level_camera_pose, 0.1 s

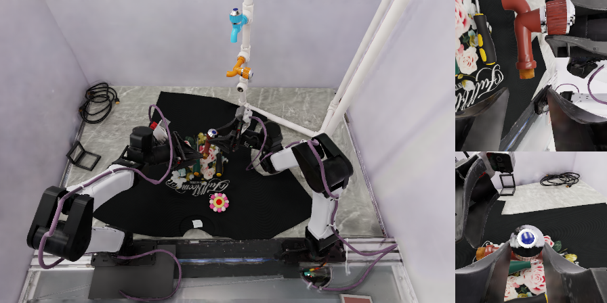R -22 773 542, -97 -9 23, 23 6 97, 37. L -83 788 464, 79 38 47, 46 -89 -6, 50. Camera 945, 3 85 53, 100 -3 0
R495693385403491523523506597037 L479697366579538547546411494050

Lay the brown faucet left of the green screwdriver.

R495694385403491524523506597000 L486698374577539551546411499051
